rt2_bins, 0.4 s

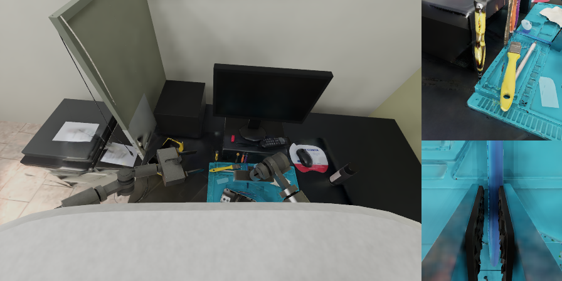R 420 -190 17, 28 -3 -96, -6 -100 1, 8. L 469 62 137, 35 -88 -31, -93 -37 1, 94. Base. Camera 63 0 909, 56 0 -83, 0 -100 0

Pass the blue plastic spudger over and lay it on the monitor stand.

0 127 128 131 128 128 128 241 128 128 128 128 128 128 0 128 128 128
